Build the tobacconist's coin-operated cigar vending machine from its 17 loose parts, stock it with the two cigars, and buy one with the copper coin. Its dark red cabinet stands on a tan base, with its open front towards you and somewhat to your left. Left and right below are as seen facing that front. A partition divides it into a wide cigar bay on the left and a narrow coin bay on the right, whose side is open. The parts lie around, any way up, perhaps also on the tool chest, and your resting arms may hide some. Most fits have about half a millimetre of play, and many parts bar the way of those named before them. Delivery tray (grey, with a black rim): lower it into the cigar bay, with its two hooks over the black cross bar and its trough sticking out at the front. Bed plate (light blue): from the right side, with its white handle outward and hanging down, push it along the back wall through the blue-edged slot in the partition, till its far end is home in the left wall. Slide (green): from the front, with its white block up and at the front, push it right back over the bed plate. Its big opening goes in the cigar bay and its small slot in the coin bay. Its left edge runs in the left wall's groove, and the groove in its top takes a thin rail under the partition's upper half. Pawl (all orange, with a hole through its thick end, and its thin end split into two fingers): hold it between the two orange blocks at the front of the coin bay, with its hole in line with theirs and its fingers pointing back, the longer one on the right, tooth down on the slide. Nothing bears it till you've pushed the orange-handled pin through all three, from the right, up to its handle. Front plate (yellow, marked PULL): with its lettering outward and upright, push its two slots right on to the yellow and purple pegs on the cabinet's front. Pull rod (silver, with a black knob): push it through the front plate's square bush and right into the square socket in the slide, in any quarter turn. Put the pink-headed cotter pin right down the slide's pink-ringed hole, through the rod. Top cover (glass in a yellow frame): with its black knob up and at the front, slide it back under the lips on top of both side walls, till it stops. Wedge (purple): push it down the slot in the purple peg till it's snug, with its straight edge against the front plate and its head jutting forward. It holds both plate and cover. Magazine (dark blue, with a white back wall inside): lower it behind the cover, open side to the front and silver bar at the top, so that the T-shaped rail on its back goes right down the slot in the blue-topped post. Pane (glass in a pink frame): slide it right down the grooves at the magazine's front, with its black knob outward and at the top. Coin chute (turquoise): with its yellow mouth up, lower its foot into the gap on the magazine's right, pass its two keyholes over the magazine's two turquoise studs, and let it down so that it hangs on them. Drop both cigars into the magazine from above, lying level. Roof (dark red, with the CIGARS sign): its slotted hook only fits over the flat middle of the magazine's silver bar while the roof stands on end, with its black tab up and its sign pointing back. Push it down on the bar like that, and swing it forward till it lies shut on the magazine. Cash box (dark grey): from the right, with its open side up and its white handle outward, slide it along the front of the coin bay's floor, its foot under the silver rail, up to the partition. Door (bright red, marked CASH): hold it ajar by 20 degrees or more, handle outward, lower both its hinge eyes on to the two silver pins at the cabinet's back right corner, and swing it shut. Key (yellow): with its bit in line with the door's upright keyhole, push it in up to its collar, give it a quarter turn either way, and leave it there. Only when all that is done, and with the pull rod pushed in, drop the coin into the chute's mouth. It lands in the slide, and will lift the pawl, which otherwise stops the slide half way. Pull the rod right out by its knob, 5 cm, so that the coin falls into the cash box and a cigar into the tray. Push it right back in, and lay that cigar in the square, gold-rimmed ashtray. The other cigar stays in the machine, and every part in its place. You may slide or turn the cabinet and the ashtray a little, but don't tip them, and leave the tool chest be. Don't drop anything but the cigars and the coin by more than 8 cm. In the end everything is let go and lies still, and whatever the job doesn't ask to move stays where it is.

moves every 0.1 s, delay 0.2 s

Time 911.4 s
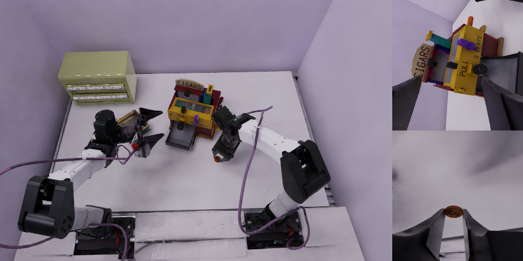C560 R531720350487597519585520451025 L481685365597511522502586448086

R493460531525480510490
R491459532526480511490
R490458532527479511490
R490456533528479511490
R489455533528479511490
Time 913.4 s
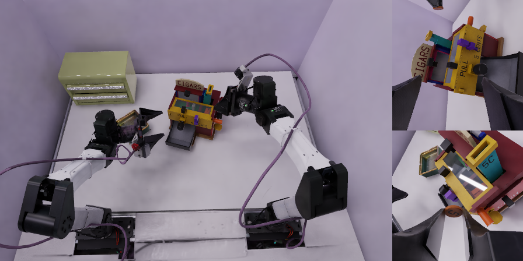C560 R527679382426538556568547556025 L481685365597511522502586448086

R492452523533483506490
R493454523533483505490
R494459522532484504490
R494462522531484504490
R494466521529485503490
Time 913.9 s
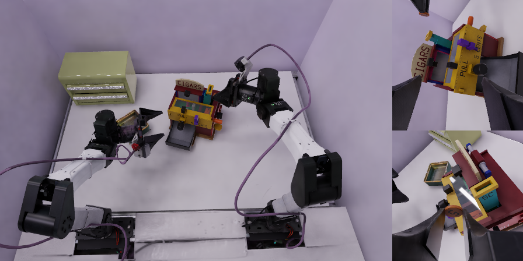C560 R526672390416522550554536576025 L481685365597511522502586448086

R495470520528486503490
R495473518527487503490
R496475516526488503490
R497477516525488502490
R497478515525489502490
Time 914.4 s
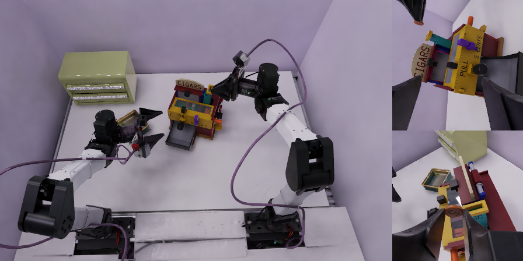C560 R524672397409510539541522589025 L481685365597511522502586448086

R498479515524490501490
R498482514522491501490
R499483513520492501490
R500484512519494501490
R501486509516496501490
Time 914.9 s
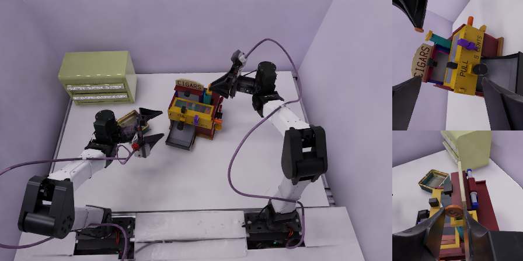C560 R522673401405505531531511594025 L481685365597511522502586448086

R502487507514497501490
R502488505512498501490
R502491504510498501490
R503495504508499500490
R503496504507499500490
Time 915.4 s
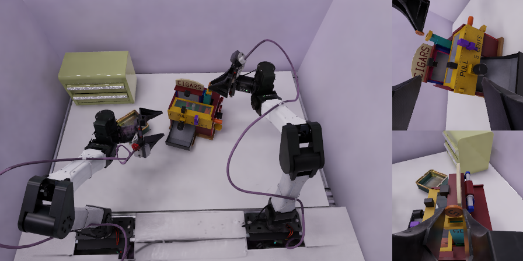C560 R522674403404502528529506596025 L481685365597511522502586448086

R503496504506499500490
R503496503506499500490
R503495503506499500490
R503494503507499500490
R503494503507499500490
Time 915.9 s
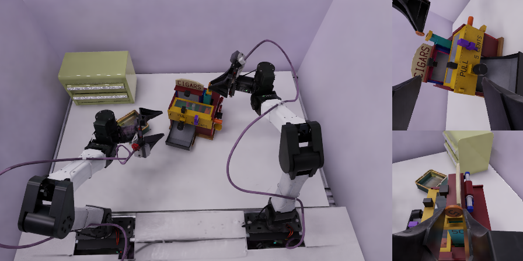C560 R521674403404502528528505596025 L481685365597511522502586448086

R503494503506499500490
R502495502505500500490
R501495502503500500490
R500496501
R499497500
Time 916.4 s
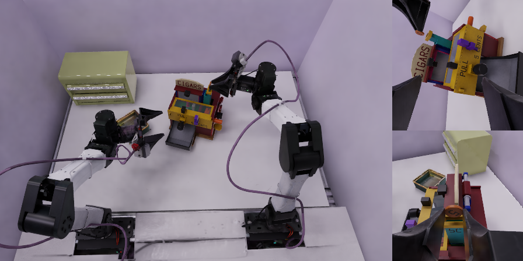C560 R522674404404501528528501596025 L481685365597511522502586448086

R499497501
R499497501
R499497501
R499497501
R500498500
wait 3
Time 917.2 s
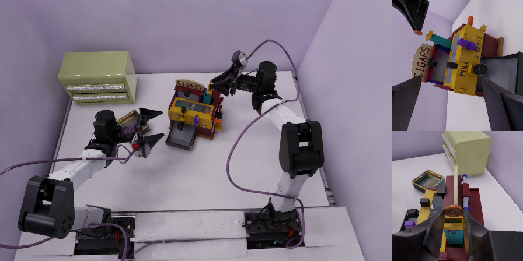C560 R522673404404500527527499596025 L481685365597511522502586448086

R500502500
R500504499
R500505499
R499507499
R499508499
R499510498
R499512498
R499514497
R499516497
R499519497
R499517497497499500490
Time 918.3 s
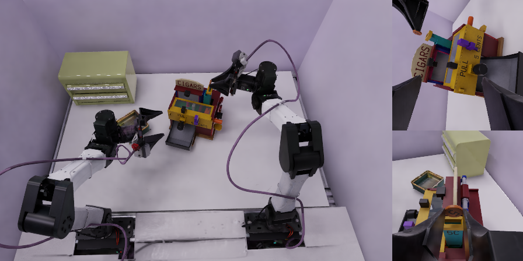C560 R522673404404500527527498596025 L481685365597511522502586448086

R499515497
R499514496
R499513496
R500513497
R500511497
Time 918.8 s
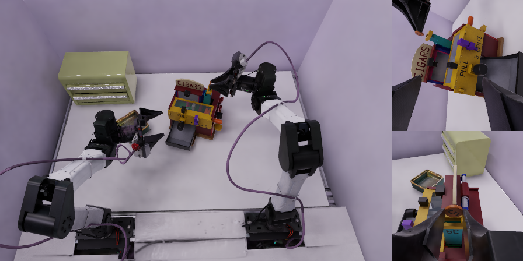C560 R522674404404500527527498596025 L481685365597511522502586448086

R499507498
R499503499
hold
hold
hold
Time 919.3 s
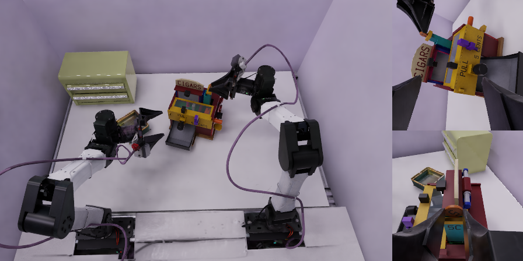C560 R522677403404500527527499596025 L481685365597511522502586448086

R500500500500500500514
R500500500500500500507
R500500500500500500506
hold
hold
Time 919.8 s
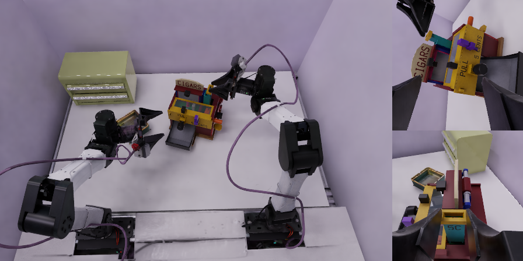C560 R522677403404500527527500596032 L481685365597511522502586448086

hold
hold
hold
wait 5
R507493498498500500500 L502502505500492500464
R514486495496500500500 L504504509499484499464
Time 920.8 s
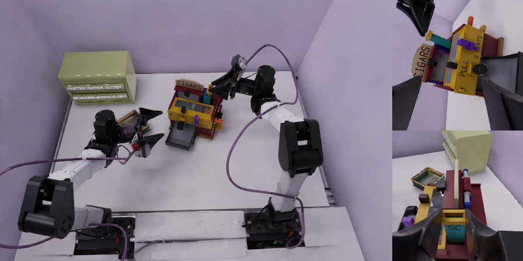C560 R522677403404500527527500596032 L481685365597511522502586448086

R519481494490503502500 L504506512498477498473
R524475495485507503500 L503504515498472496500
R523472493482510505540 L500500516499472495500
R521473492480511506540 L499500514499473495500
R518478491479512506540 L498499511500476494500
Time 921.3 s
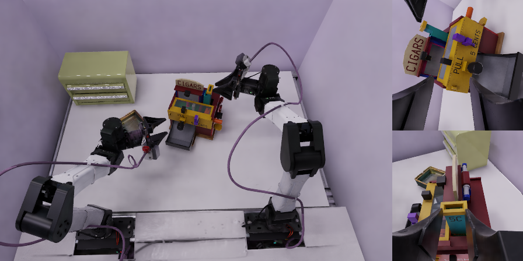C560 R528676402405503530530513594042 L484690367591513539511583446050

R518486492477513507518 L498499509500477494500
R518494491475514507513 L498497508500478494500
R518497491474515507505 L498497508500479493500
R518497491474515507500 L497498507500480493500
R517496490475515507500 L496500507500480493500
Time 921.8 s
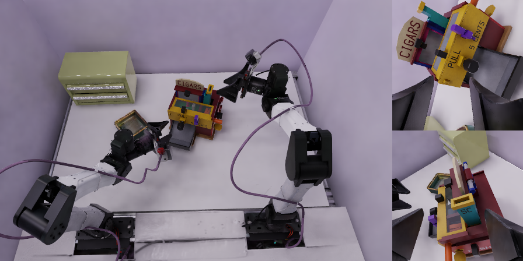C560 R533673399409505541539539583087 L487694367582514556523581446050

R517497490476515508500 L496503506500481494500
R517499489476515508500 L496503506499481494500
R516500489476515508500 L496502505500481493500
R516500489476515508500 L496501505500481493500
R515500488476515508500 L495501504500481492500
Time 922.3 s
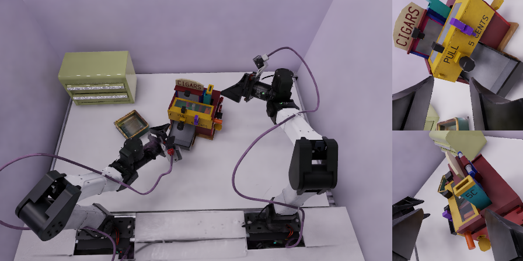C560 R537675395415512551546565560087 L488698367571513569534579449050

R515501488476515508500 L494501504500481492500
R515502487476515508500 L494500504500481492500
R516503487476515508500 L494501504500481492500
R516504487476515508500 L494501504500480492500
R515504487476515508500 L495500504501480491500
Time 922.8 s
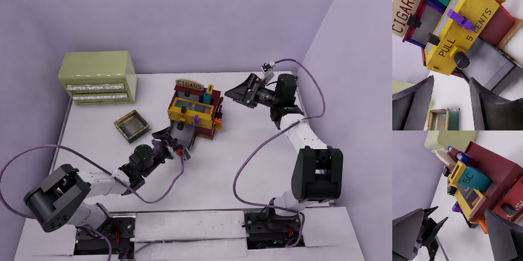C560 R541677392421520558546582534087 L489701366560514578543577453050

R514504486477515508500 L496498505502480491500
R514505485477515508500 L497496506502479490500
R514506485477515508500 L498493508503479489500
R515506486477515508500 L499492509504479488500
R514506485477515509500 L499494509504479489500
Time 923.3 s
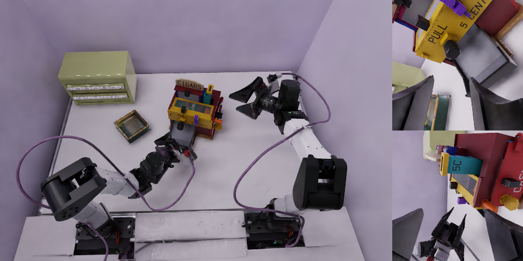C560 R545680386429532563539592498087 L489708365544516588552575460050

R514507484476516509500 L499496508503479489500
R513507484476516509500 L505496507503483490500
R513507484477515508500 L509496507503486491500
R510504488483512506500 L507495506503490492500
R509503491489509504500 L504494509503492493500
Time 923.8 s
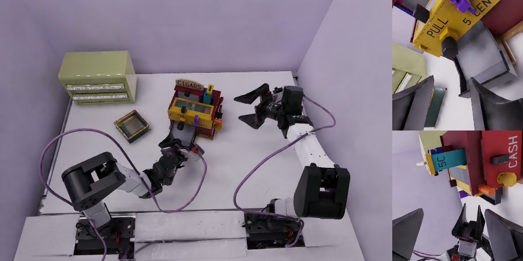C560 R548683382435542563526590467087 L492711367528514595561574471050

R507500494493507502500 L500492512503493493500
R507498495496505501500 L500491514504494493500
R506496496498505500500 L501492514503494493500
R506495496499504500500 L498493515503494494500
R506494496500504500500 L497492517503494494500
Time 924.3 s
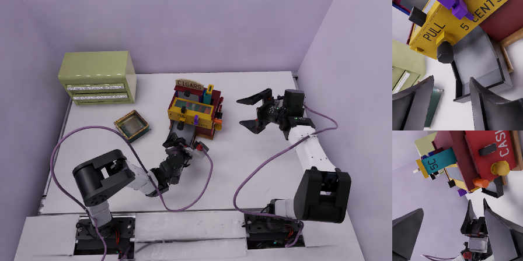C560 R550685380438547562520587455087 L494712369525513596563573473050

R506495496500504500500 L497493517503494494500
R506496496500503500500 L497493514503494494500
R505496497 L498493511503495495500
R505496498 L498492508503496495500
R504496498 L497491507503496494500
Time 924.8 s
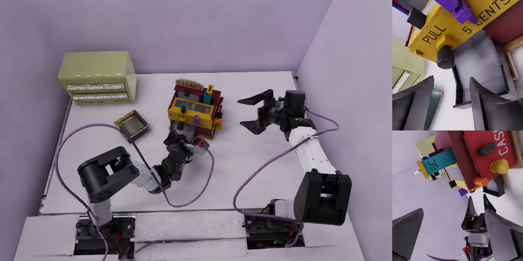C560 R551685379439548563518586452087 L494713372522513597564573475050

R504495498 L497491507503496495500
R503496498 L497491507503496495500
R502497498 L497492506502496495500
L498495504502498496500
L498498501
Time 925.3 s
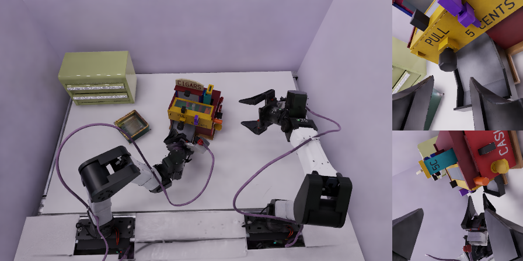C560 R551684379440547564518586453087 L494711373521511597566572478050

R500502500
hold
L500502499
L500503499
L499503499
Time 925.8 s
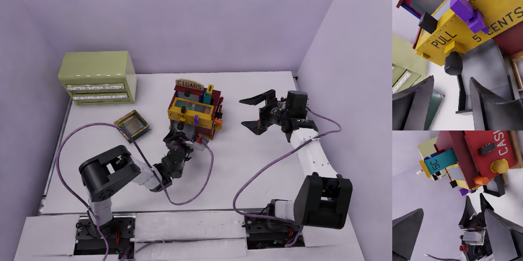C560 R552684379440548564518586453087 L493710374519508598569570480050

L499503499
L499503499
L499503499
L499503499
L500504505
L501505510501500502500
L502504512
L505500513
L509492513503502499500
L511487513504503498500
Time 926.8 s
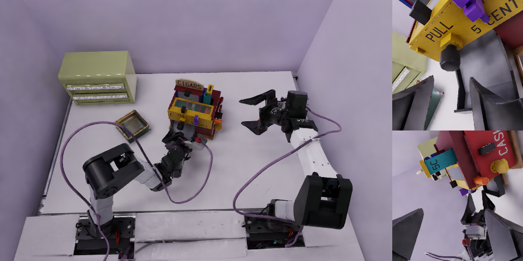C560 R552684379440548564518586453087 L491714376517511598567571480050

L510488513503503499500
L509491511503503500500
L509491510502502500500
L509493509502502501500
L509493507502502501500
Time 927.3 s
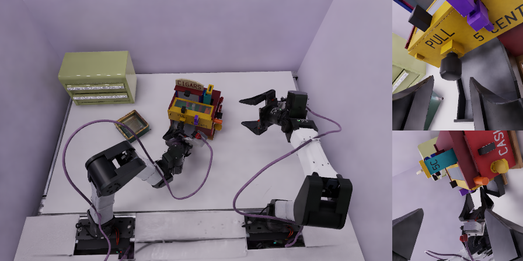C560 R552684379440548564518586453087 L492713380517509598569570481050

L508494506502502501500
L507494504502502501500
L507493504502502501500
L506492504502502501500
L507491504502502501500
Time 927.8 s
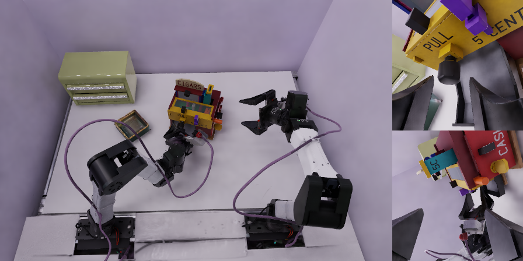C560 R552684379440548564518586453087 L493714380517509598569570481050

L506492503
L504495502
L501498500
hold
hold
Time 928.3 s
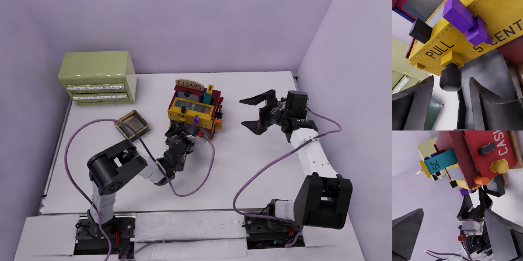C560 R552684379440548564518586453087 L494711381519508598568571481050

L499500500500500499460
L499500500500500499460
L499500500500500499460
L499500500500500499474
L499500500500500499474
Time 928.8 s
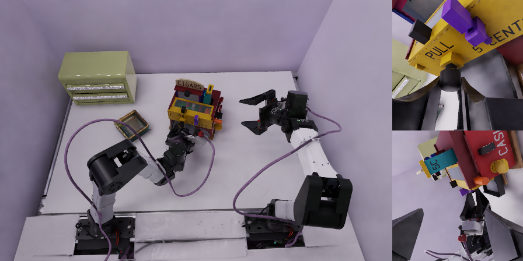C560 R552684379440548564518586453087 L494711382519508598568571481026

L499500500500500500474
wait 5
L499500496
L499500492
L498500489
L498500486
L497500484
L495501483
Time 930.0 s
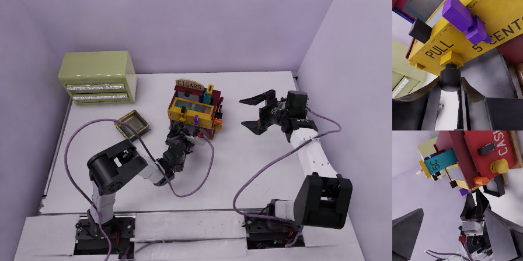C560 R552684379440548564518586453087 L494712381520507598568571481026

L495501482
L495501482
L495500482
L495501481
L495501481
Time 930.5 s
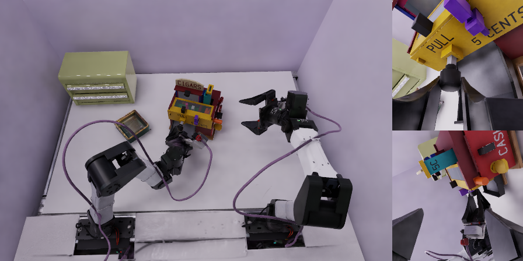C560 R552684379440548564518586453087 L493712377521507597568571480026

L495501482
L495501482
L495501483
L496501485
L496501487
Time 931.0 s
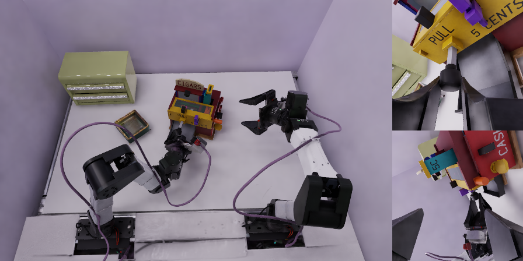C560 R552684379440548564518586453087 L492712374521507598568571480026

L497501489
L496502489
L497502489
L496502488
L496502488
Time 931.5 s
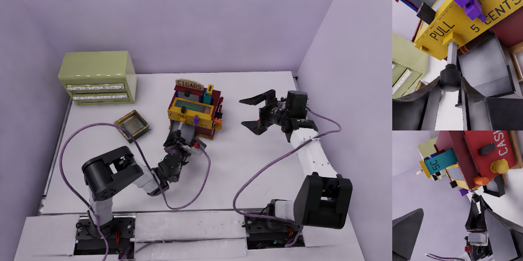C560 R552684379440548564518586453087 L491712371521507598568571481026

L497502490
L497502491
L497502493
L497502493
L497502493
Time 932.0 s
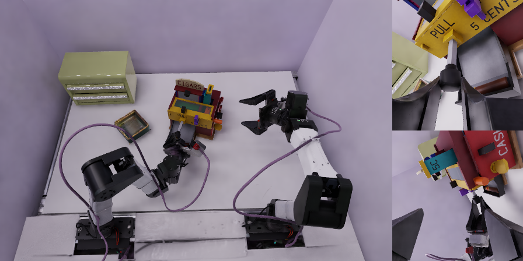C560 R552684379440548564518586453087 L491712370521507598568571481026

L498502493
L498502496
L498502498
L498502498
L498502498
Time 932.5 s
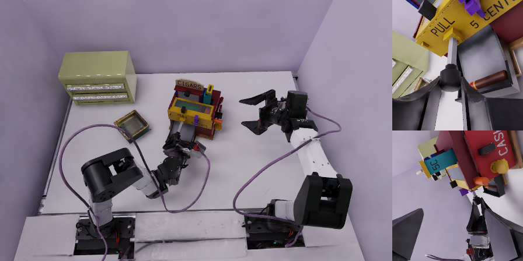C560 R552684379440548564518586453087 L491712369520507598568571481026

L498502498
L498502498
L498502498
L498502498
L498502498
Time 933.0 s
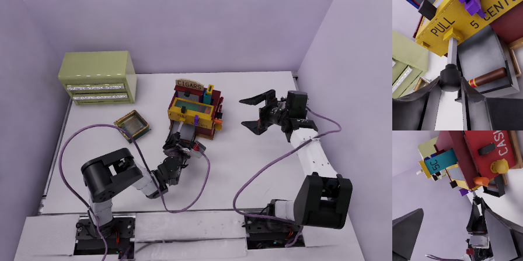C560 R552684379440548564518586453087 L491712369520507598568571481026

L498502498
L498502498
L498502498
L498502498
L498502498
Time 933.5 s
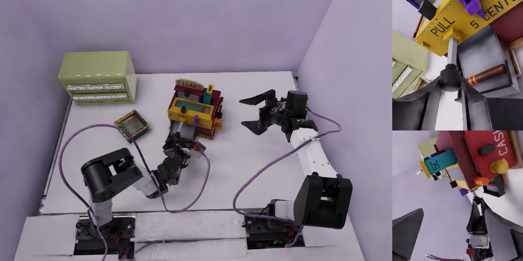C560 R552684379440548564518586453087 L491712369520507598568571481026

L498502498
L498502498
L498502498
L498502498
L498502498
L499502502
L499501506
L500501509
L501501512
L503501515
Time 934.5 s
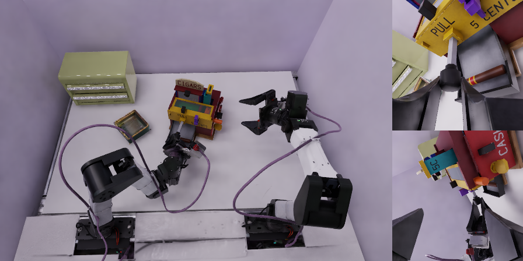C560 R552684379440548564518586453087 L491712369520507598568571481026

L505500517
L505500520
L506500522
L506500523
L506500524
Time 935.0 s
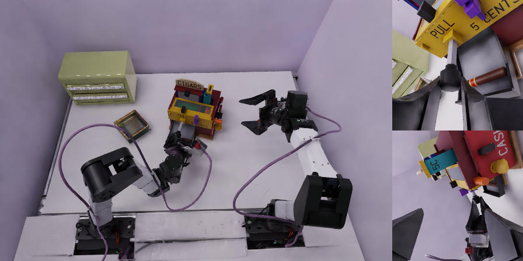C560 R552684379440548564518586453087 L492711371519508598567572481026

L506500525
L506500525
L506500524
L506500523
L506499521
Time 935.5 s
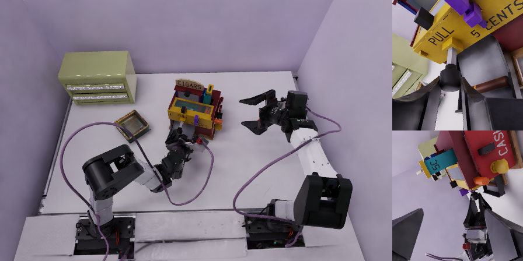C560 R552684379440548564518586453087 L493711375519508598567572481026

L505499520
L505499520
L505498520
L505498520
L505498519
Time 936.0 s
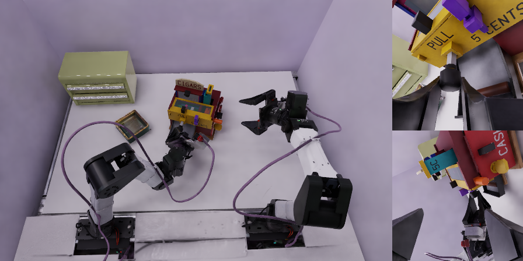C560 R552684379440548564518586453087 L493712377518509598567572481026

L505497519
L505497518
L505497517
L504497517
L504497516502502498490
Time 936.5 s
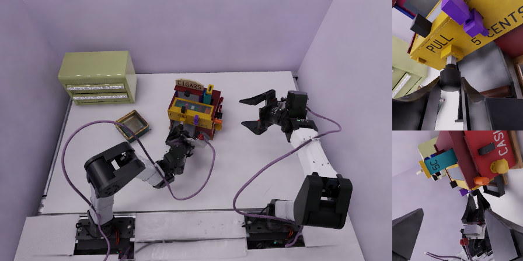C560 R552684379440548564518586453087 L494711378518509598567572481026

L504497516502502498490
L504497516502501498490
L503497514
L503497507
L501497503
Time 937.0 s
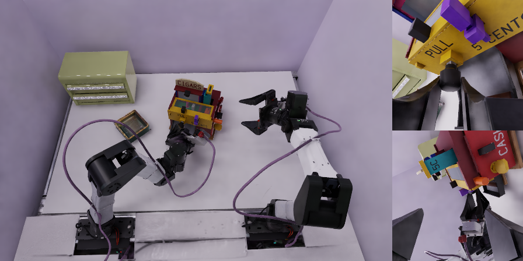C560 R552684379440548564518586453087 L495712382519509598567571481026

L501497503
L501497503
L501497503
L501497503
L501497503
L501497503
L501497503
L501497503
L501497503
L501498501
L502500499
L501500499502501499520
L501500499502501499520
L501500499501501499520
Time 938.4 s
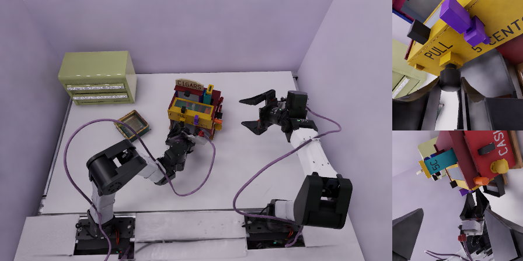C560 R552684379440548564518586453087 L495712382519509598567571481026

L502500498
L503500497
L503500497
L503500497
L503501496
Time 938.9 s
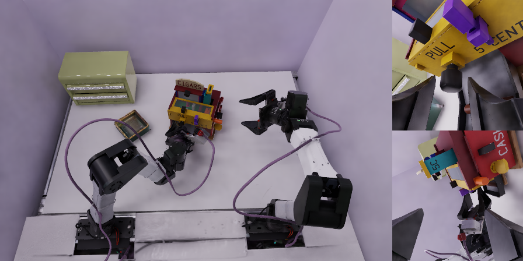C560 R552684379440548564518586453087 L494712382518508598568571482045

L502501497
L501501497
L500502498
L500502498
L500501498
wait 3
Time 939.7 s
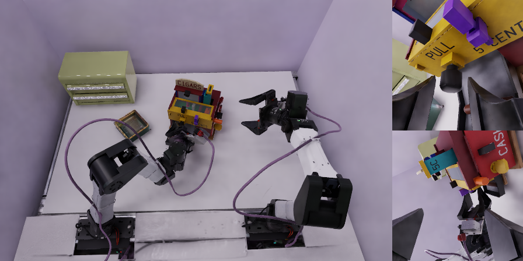C560 R552684379440548564518586453087 L494712382519508598568571481045

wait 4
L497499491
L495498483500499500500
L493499477
L493494477500498498500
L492492482500496497480
L492492486499496496480
L492493491498495495484
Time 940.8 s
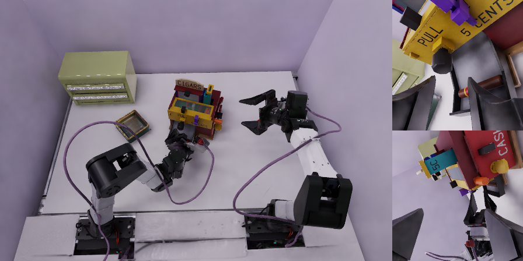C560 R552684379440548564518586453087 L494714374522511597565573477041

L491497493497495495500
L491498495496494495500
L491500495495494495500
L491500495495494495500
L491499495495494494500
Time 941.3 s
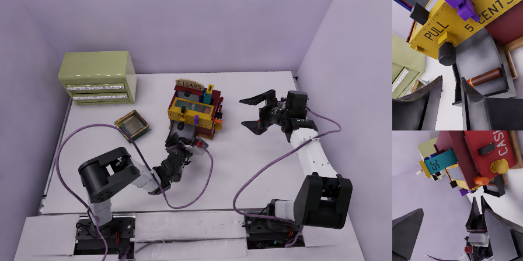C560 R552684379440548564518586453087 L493712371520513597567570477026

L491500496494495494500
L491500496494495494500
L490501497494494494500
L489501498494494494500
L489502498494493495500
